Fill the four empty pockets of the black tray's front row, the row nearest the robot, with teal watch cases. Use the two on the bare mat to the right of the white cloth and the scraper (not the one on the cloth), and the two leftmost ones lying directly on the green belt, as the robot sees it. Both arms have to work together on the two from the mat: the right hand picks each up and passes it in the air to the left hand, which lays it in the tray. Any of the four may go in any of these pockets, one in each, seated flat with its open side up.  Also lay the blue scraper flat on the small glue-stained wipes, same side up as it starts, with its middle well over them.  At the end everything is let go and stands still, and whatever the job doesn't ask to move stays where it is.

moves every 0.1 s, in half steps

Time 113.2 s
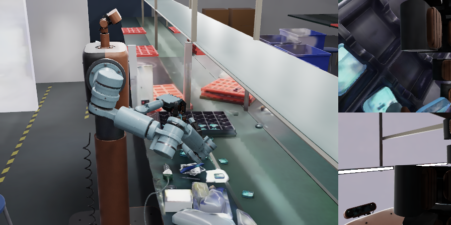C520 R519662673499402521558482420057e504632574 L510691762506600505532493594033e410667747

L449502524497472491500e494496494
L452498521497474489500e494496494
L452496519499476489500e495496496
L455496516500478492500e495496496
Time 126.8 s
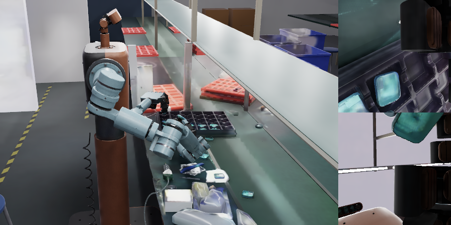C520 R514668688500402522558482420034e503639585 L492685769520598508501491600058e410668749

L520510502499518510500e486508517
L527510502499522510500e483510522
L531508501501526511500e482512526
L532504497503532511500e476512530
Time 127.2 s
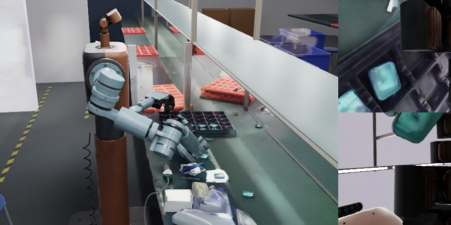C520 R514668688500402522558482420034e503639585 L498687769512599506520492598058e407670754

L533500494505536512500e472512535
L533494489507540511500e472510537
L530486484510542509500e471510539
L524478478512544508500e471508541
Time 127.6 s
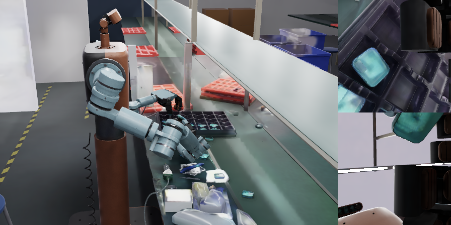C520 R514668688500402522558482420034e503639585 L505685765506599509550489586058e401672762

L521470473513544504500e471506541
L514464469516544501500e471504539
L509460465517544499500e471502539
L501458463518542497500e474500538
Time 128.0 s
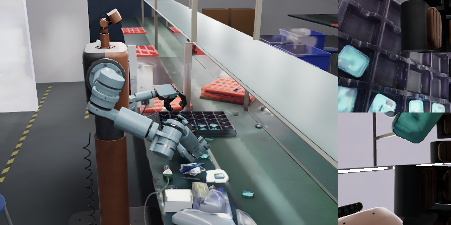C520 R514668688500402522558482420034e503639585 L508677758510598519575480563058e395673770

L495454463518540495500e477500535
L492456464516536495500e480498531
L489460467514530494500e485498527
L489466474512524495500e489498522
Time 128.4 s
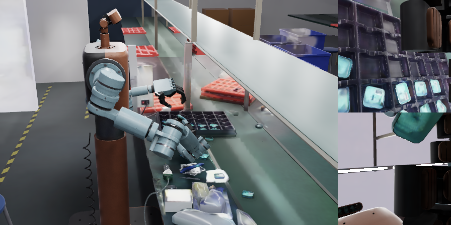C520 R514668688500402522558482420034e503639585 L507668751520594527587470539058e391672776

L491476481509516497500e491498514
L493486488505510497500e495498509
L497494495e496500505
hold
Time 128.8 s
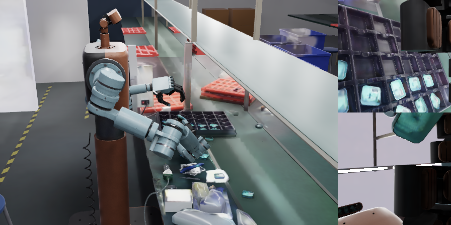C520 R514668688500402522558482420034e503639585 L506666749523593529589468533058e390672778

hold
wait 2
L501500496e502500501
L504494487505504497500e504502499
L508488475508510494500e506502495
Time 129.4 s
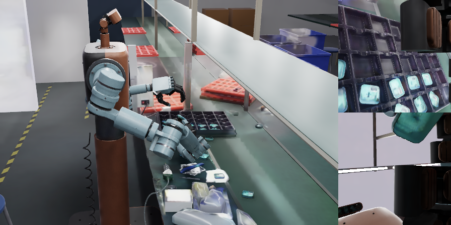C520 R514668688500402522558482420034e503639585 L506665746524592530589467530058e391672778

L511484466512516493500e509502490
L514480456517520493500e513502485
L516476446519522491500e519504481
L514474440522524490500e521504479
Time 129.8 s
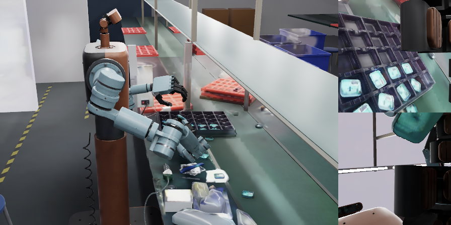C520 R514668688500402522558482420034e503639585 L509660735535586537590458510058e393673775

L513472431524528489500e522504477
L510474426529530488500e522502475
L506478425529530488500e525502474
L503482423531532487500e527502475
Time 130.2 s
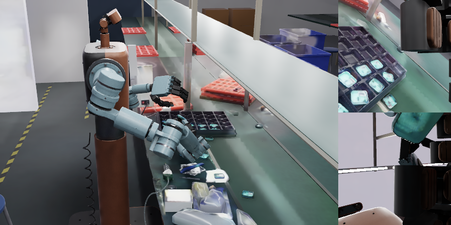C520 R514668688500402522558482420034e503639585 L510656719553572545585452479058e398673770

L499484422533534487500e527500475
L494490423531534489500e527500473
L492496431534532485500e527498473
L488500431533532487500e527496473
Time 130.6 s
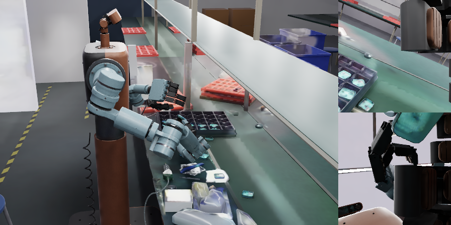C520 R514668688500402522558482420034e503639585 L508654702571554545570454446058e404673764

L484504436533532489500e527496473
L484508445532532491500e527496475
L482512450530530492500e526494477
L481512459526526491500e521494479
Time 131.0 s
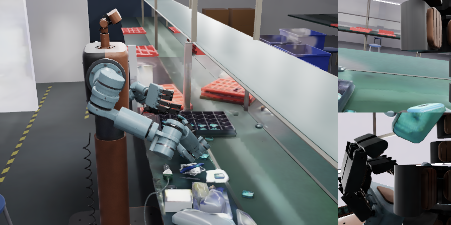C520 R514668688500402522558482420034e503639585 L504657690584539538551465422058e409672759

L480512464523524493500e518494483
L482512471521522494500e518494483
L486510479518520495500e515494486
L488510486513514498500e514496488
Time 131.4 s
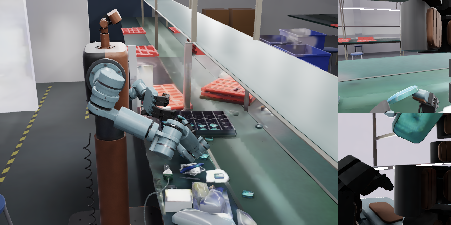C520 R514668688500402522558482420034e503639585 L500659685591530529536476410058e412671756

L491506489509510497500e509498492
L494504494507506498500e506498495
Le503498497
hold
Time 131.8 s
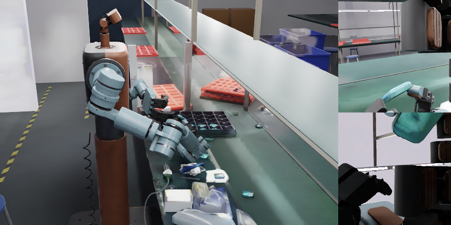C520 R514668688500402522558482420034e503639585 L499660684592528527533479408058e413671755

hold
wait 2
L508502500499500498500e504500501
L527502506501502490500e513502506
L548504515503502482500e522504509
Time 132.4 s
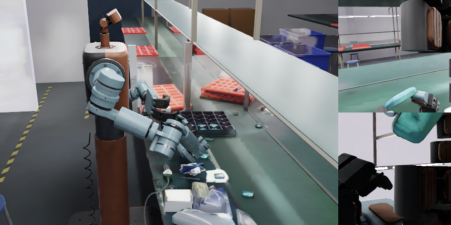C520 R514668688500402522558482420034e503639585 L503660685594522526531478407058e415671755

L561504521503500478500e526504510
L558504522501498482500e524504510
L539502516501498490500e517502507
L515500507e507502504
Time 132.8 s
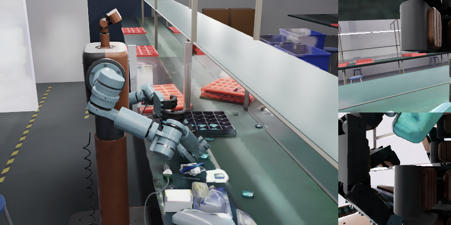C520 R514668688500402522558482420034e503639585 L513661688596511527529476407058e419672757

hold
hold
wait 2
L502502501501500498492
L502504501500500500492
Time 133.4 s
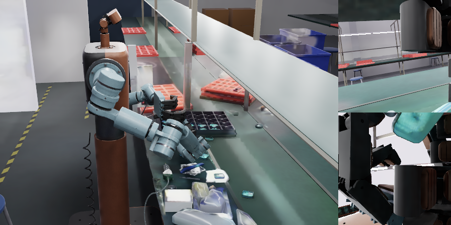C520 R514668688500402522558482420034e503639585 L514661689596510528529476407054e419672757

L502504499
hold
L502502499501500498490
L503502497501500498490
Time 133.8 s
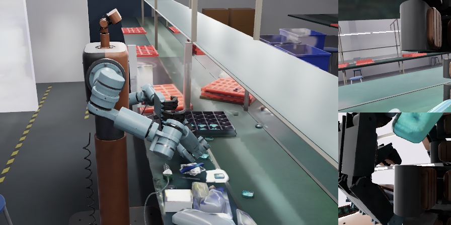C520 R514668688500402522558482420034e503639585 L514662688596510527529476407043e420672757

L503502497
L502500499498500499491
L500500500498500499490
hold
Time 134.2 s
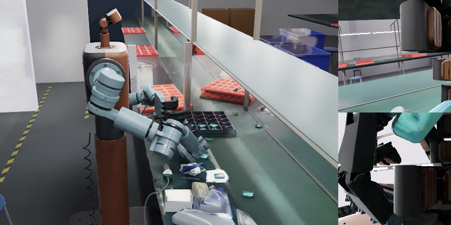C520 R514668688500402522558482420034e503639585 L514662688596510527529475407033e420672757

hold
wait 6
R500500500500500500521
R500500500500500500521
R500500500500500500510 L500498500
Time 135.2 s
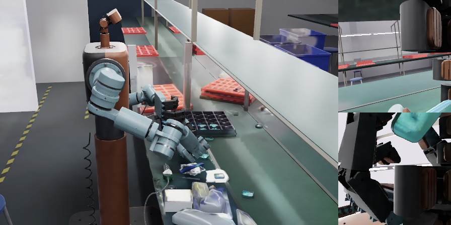C520 R514668688500402522558482420044e503639585 L515661688596509528529475408033e420672757

R502500501500500500505
R502502501 L500486500
L500476500
R502502501 L502470499
